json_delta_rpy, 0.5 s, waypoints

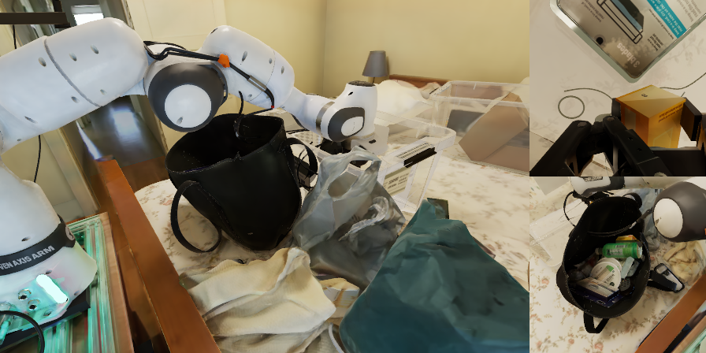R 805 -93 67, 11 2 -99, 77 63 10, 55. Camera 195 -548 545, 45 74 -51, 84 -54 -4

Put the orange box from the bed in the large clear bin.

{"arm": {"position": {"x": 7.9, "y": -3.4, "z": -15.9}, "rotation": {"roll": -0.2, "pitch": -1.2, "yaw": 1.0}, "grip": 0.18}}
